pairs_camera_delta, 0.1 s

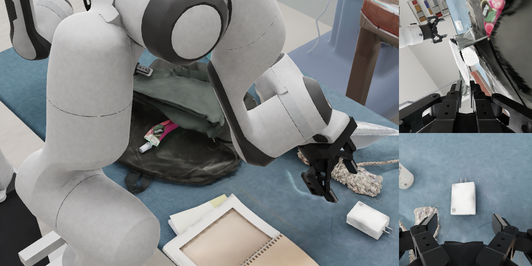R 301 107 1195, 53 72 45, -61 69 -38, 75. L -138 -153 1443, 92 36 -15, 0 39 92, 11. Camera 999, 0 -74 -68

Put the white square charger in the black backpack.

R: position x=+30 y=+31 z=+22 rotation rx=-0.2 ry=+0.9 rz=-0.9 grip=+1 | L: position x=+0 y=+0 z=+0 grip=-11
